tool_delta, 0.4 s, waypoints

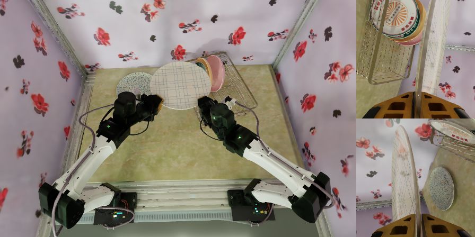R 79 680 441, -35 31 89, 22 95 -24, 4. L -77 679 441, 64 36 68, 24 -93 27, 4. Camera 982, -1 88 47, 100 2 0

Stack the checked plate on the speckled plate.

R498500467499499500519 L499499499500500500496
